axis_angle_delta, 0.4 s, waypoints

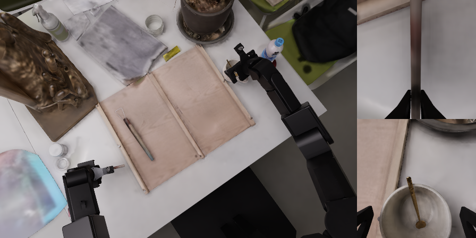R 591 -384 93, 58 5 -82, 8 -100 -1, 100. L 555 338 71, 1 -18 -98, -93 36 -7, 11. Camera 393 55 1065, 15 -11 -98, -58 -81 0

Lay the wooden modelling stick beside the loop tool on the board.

right position: -0.3 0.1 -1.4; rotation: -0.12 0.97 0.22 0.8; gripper: 10.0
left position: 0.0 0.0 0.0; rotation: 0.43 -0.55 0.72 0.1; gripper: 0.0
